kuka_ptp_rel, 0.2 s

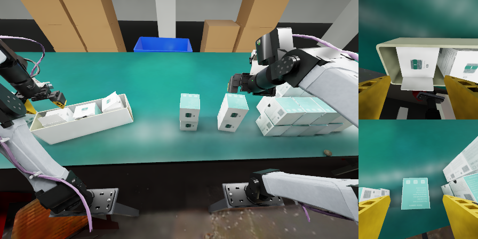R joints 9 69 70 -51 15 14, 322 -303 256, 67 -16 -73, -20 -98 3, 92. L joints 33 123 120 -90 -3 13, 334 533 153, -5 2 -100, 34 -94 -4, 92. Camera -72 -17 548, 64 -4 -77, -4 -100 2

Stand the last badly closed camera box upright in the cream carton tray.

R: GRIP(93.0)
L: PTP_REL {A1 0.11, A2 -4.47, A3 -4.62, A4 1.84, A5 -0.21, A6 -0.02}
L: GRIP(93.0)
